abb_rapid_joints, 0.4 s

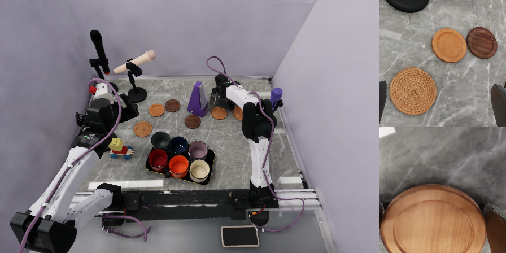R joints 14 134 108 -43 13 29, 505 -203 21, 41 -13 -90, -30 -95 0, 88. L joints -13 55 49 -16 -11 -24, 328 253 253, 93 -1 -36, 12 -94 32, 89. Camera -124 7 858, 51 -3 -86, -2 -100 2
T_ROB_R: MoveAbsJ [13.9,134.3,107.6,-42.5,12.7,28.9], vmax, fine, tool0;
T_ROB_R: g_MoveTo 88.3;
T_ROB_L: MoveAbsJ [-13.2,55.4,49.3,-16.1,-11.4,-24.2], vmax, fine, tool0;
T_ROB_L: g_MoveTo 89.0;

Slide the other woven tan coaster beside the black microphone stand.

T_ROB_R: MoveAbsJ [13.2,133.1,110.3,-43.2,12.7,29.1], vmax, fine, tool0;
T_ROB_R: g_MoveTo 89.0;
T_ROB_L: MoveAbsJ [-16.7,68.4,56.8,-28.1,-25.8,-42.2], vmax, fine, tool0;
